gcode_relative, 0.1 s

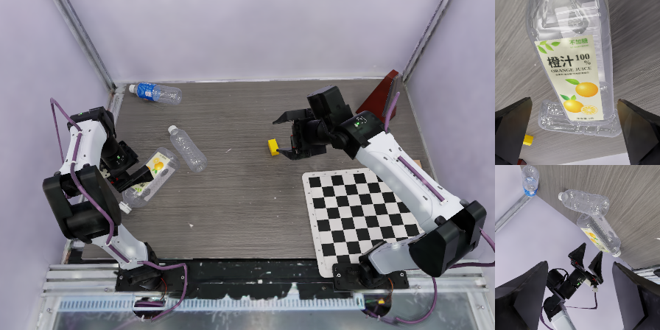R 301 -61 265, 51 43 -75, -79 -12 -60, 66. L 291 354 113, -7 -5 -100, 72 68 -9, 89. Camera -178 5 949, 50 3 -87, 0 -100 -3

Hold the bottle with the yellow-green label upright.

T1 G91 G1 X0.0 Y0.0 Z0.0 A0.0 B0.0 C0.0 S65.7
T2 G91 G1 X4.1 Y1.3 Z-4.4 A0.2 B-1.1 C0.1 S89.0
